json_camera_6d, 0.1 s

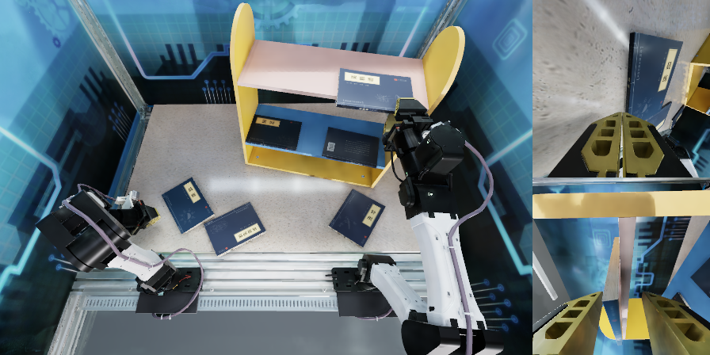R 317 -165 606, -1 -86 52, 0 52 86, 46. L -377 137 857, 51 10 85, 65 -70 -31, 0. Camera 849, -1 -50 -86
{"right": {"position": [0.317, -0.165, 0.606], "rotation": [1.000, -0.008, 0.001, 0.003, 0.516, 0.857], "gripper": 0.046}, "left": {"position": [-0.377, 0.137, 0.857], "rotation": [-0.564, -0.712, 0.419, 0.649, -0.696, -0.309], "gripper": 0.000}}

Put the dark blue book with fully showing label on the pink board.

{"right": {"position": [0.316, -0.155, 0.607], "rotation": [1.000, -0.001, 0.000, 0.001, 0.539, 0.842], "gripper": 0.046}, "left": {"position": [-0.377, 0.137, 0.857], "rotation": [-0.563, -0.712, 0.419, 0.649, -0.695, -0.310], "gripper": 0.000}}
